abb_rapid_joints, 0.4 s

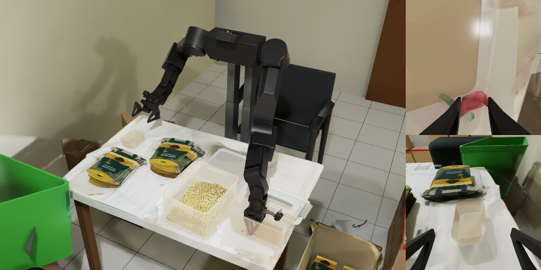R joints 47 38 -8 -116 -40 -14 -4, 240 -397 109, 95 -8 -32, -9 -100 0, 99. L joints 50 -9 17 35 55 58 -28, 606 372 21, 39 6 -92, 92 3 39, 35. Camera 1718 748 1263, -73 -39 -56, -47 88 0
T_ROB_R: MoveAbsJ [47.2,37.9,-7.9,-115.8,-39.6,-14.3,-4.1], vmax, fine, tool0;
T_ROB_R: g_MoveTo 98.6;
T_ROB_L: MoveAbsJ [49.8,-9.1,16.8,35.4,55.0,58.3,-28.0], vmax, fine, tool0;
T_ROB_L: g_MoveTo 34.5;

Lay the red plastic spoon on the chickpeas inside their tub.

T_ROB_R: g_MoveTo 100.0;
T_ROB_L: MoveAbsJ [50.1,-9.1,16.4,34.3,54.9,58.3,-28.1], vmax, fine, tool0;
T_ROB_L: g_MoveTo 26.9;
